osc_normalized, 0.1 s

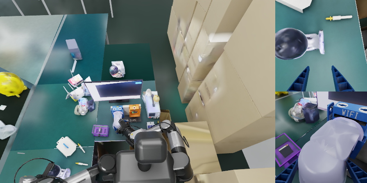R 407 188 169, 65 58 -49, 64 -76 -4, 87. L -3 639 215, 24 -7 -97, -24 -97 1, 41. Camera -94 36 1450, 55 -3 -83, -5 -100 0

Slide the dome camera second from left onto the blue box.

[0.000, -0.002, -0.014, 0.000, 0.000, 0.000, -0.39, 0.000, 0.000, 0.000, 0.000, 0.000, 0.000, 0.18]
